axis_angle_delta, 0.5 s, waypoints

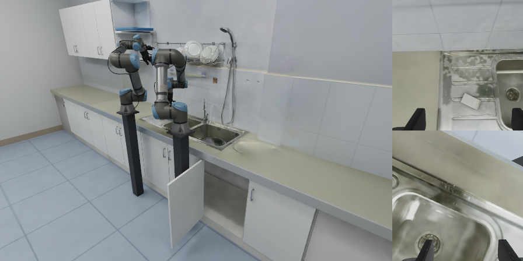R 301 107 935, -12 3 -99, -44 90 8, 69. L 380 439 1341, 48 0 -88, -1 -100 0, 87. Camera -1088 -1492 1600, 69 61 -39, 66 -75 0

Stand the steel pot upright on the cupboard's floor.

right position: -8.4 -9.5 1.6; rotation: -0.06 0.18 -0.98 13.0; gripper: 7.0
left gripper: 8.7
